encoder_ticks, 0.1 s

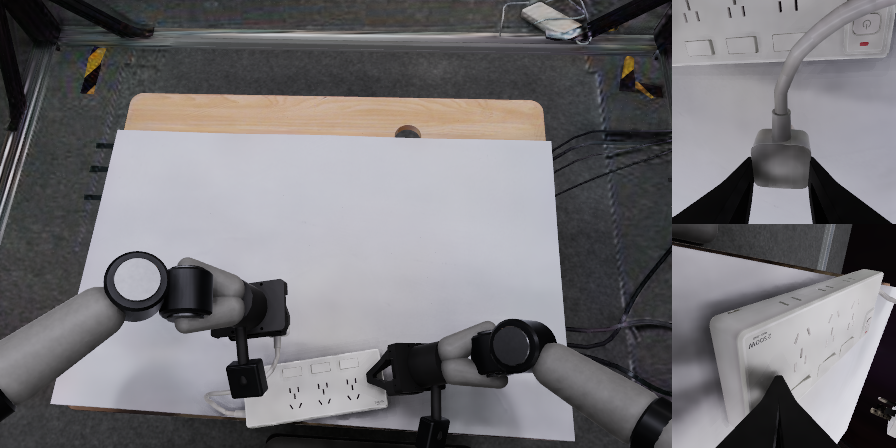R joints -32 47 -68 -100 -79 -42 -1, 287 -9 34, -11 73 -67, -13 66 74, 0. L joints -41 66 -57 -117 -46 -39 -53, 351 132 110, 3 -23 -97, -10 97 -23, 33. Camera 197 -9 894, 36 7 -93, 5 -100 -6
1678,2579,1279,913,1146,1576,2038,0,1583,2794,1401,716,1520,1602,1448,33

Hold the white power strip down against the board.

1688,2587,1270,927,1132,1579,2027,0,1580,2802,1344,627,1520,1708,1369,0
